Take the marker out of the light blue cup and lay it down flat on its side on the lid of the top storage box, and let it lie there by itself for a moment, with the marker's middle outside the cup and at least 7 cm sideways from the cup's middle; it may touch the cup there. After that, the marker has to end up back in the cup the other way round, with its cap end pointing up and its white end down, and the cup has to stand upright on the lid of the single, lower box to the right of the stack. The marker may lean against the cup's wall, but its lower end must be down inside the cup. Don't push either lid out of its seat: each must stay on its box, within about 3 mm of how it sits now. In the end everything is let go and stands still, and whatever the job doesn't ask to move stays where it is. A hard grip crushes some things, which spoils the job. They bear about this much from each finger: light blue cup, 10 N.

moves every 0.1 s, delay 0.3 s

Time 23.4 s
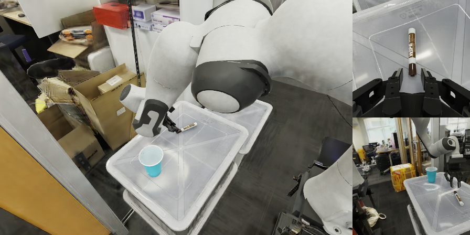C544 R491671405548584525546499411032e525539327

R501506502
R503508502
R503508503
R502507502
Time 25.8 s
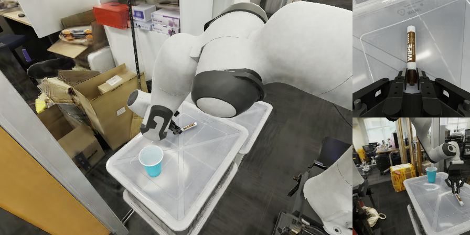C544 R495678407548584525546499411016e525543329

R496476494497500505490
R492460486494500511490
R490454480492500516490
R491455477491499518490
R491458477491499517490
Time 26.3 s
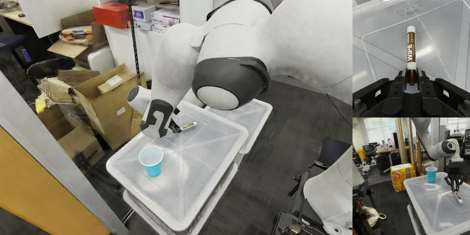C544 R494673405544587522546500411016e526536329

R490459478491500517490
R489458478491500517490
R490459477490500518490
R489460477490500518490
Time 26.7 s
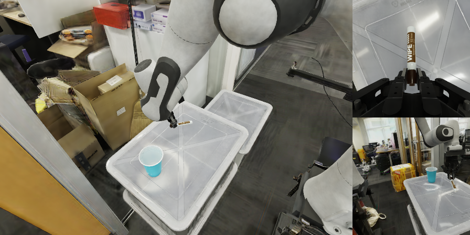C544 R489655395521597511547500412016e536512330

R487465474491499518490
R485469471491499518490
R484477468491500516490
R485481471492500515490
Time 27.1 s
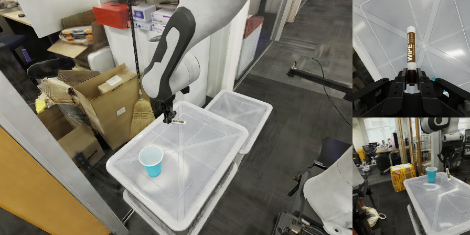C544 R484638386496600497546500411016e550496333

R488487479495500511490
R486490476495500512490
R484492472494500512490
R484492473494500512490
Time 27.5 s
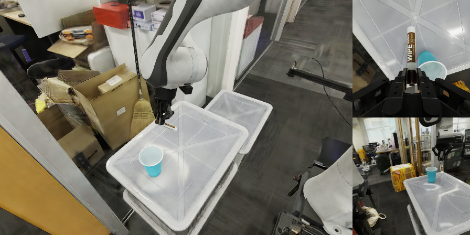C544 R478628374474596486547499412016e560489334

R487494477495500510490
R488495481495500510490
R489497483496500508490
R491498487497500506490
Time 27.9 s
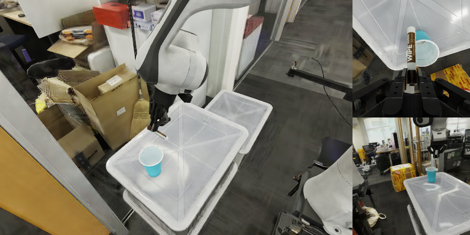C544 R473625363460589479547500411016e564488336

R491497489498500505490
R493497493499500504490
R495499496499500504490
R495499495498500503490
